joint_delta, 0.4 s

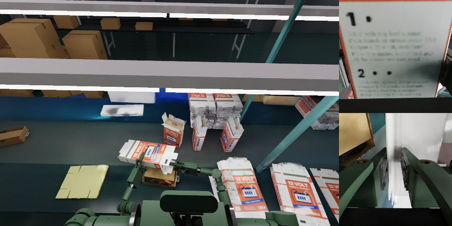R joints 108 -116 80 83 44 -67 27, 441 49 199, 30 92 -25, 11 23 97, 16. L joints -47 -111 123 -131 -3 12 -65, 474 222 252, 96 -28 -5, 12 23 97, 68. Camera -75 57 1292, 69 0 -72, 1 -100 1

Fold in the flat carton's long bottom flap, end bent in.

R467562515607545432531503 L500500500500500500500489
